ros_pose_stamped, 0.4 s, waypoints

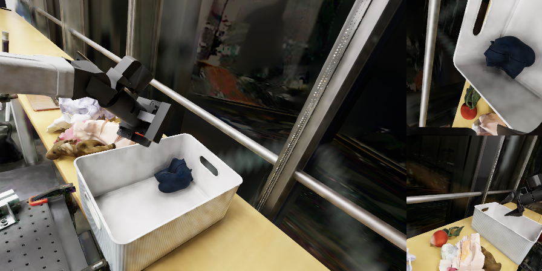R 543 125 235, 73 20 -66, -58 -34 -74, 68. Camera 281 -387 560, 62 62 -49, 77 -60 22
pose: {position: {x: 0.5431, y: 0.1254, z: 0.2355}, orientation: {x: -0.770, y: 0.486, z: -0.280, w: 0.304}}
gripper: {position: 0.0677}

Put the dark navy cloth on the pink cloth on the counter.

pose: {position: {x: 0.5869, y: 0.0883, z: 0.2112}, orientation: {x: -0.736, y: 0.528, z: -0.302, w: 0.298}}
gripper: {position: 0.0671}
